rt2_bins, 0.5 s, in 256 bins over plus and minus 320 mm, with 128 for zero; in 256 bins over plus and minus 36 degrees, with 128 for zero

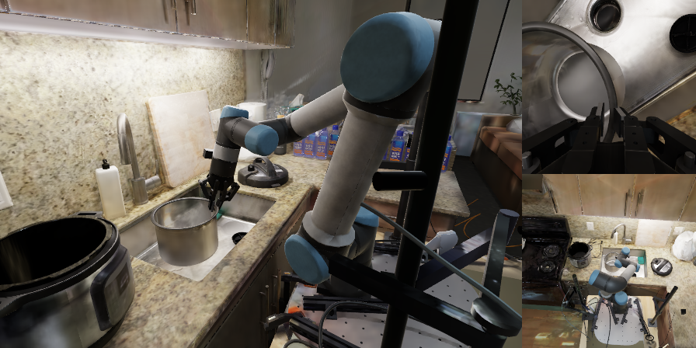R 407 3 248, 20 17 -97, -68 -69 -26, 10. Camera -6 681 661, 33 -87 -37, -93 -36 0

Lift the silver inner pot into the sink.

0 128 128 107 128 128 128 255
